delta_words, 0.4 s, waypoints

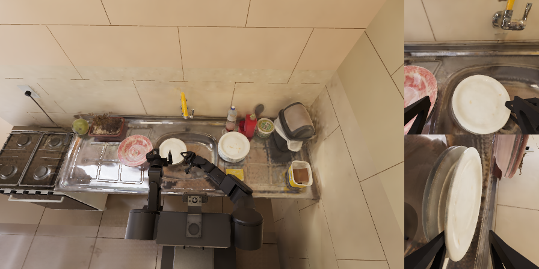R -139 1311 592, -84 24 48, -23 -97 8, 49. L -252 1132 538, 3 37 93, 100 1 -4, 99. Camera 1305, -1 87 50, 100 1 0

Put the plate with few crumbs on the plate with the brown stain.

R cw 1 open 20
